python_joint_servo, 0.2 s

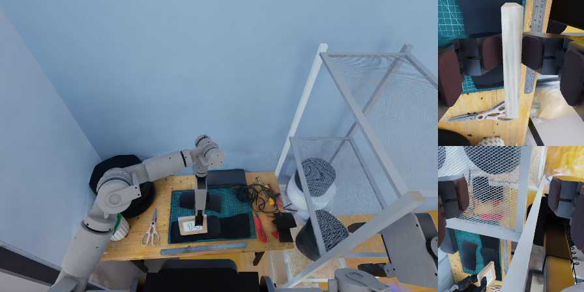R joints 125 64 78 95 -28 100 79, 172 -503 416, 27 1 -96, -96 -1 -27, 101. L joints -40 115 -156 50 22 99 19, 385 55 125, -28 10 -95, -96 -8 28, 20. Camera -45 -36 1195, 64 -1 -77, -1 -100 1
right.servo_j([2.182, 1.115, 1.365, 1.655, -0.486, 1.738, 1.384])
right.gripper.move(0.101)
left.servo_j([-0.706, 2.012, -2.715, 0.867, 0.388, 1.733, 0.331])
left.gripper.move(0.020)

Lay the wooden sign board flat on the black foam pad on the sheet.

right.servo_j([2.177, 1.117, 1.367, 1.650, -0.483, 1.737, 1.385])
left.servo_j([-0.672, 2.010, -2.747, 0.859, 0.412, 1.743, 0.298])
left.gripper.move(0.019)
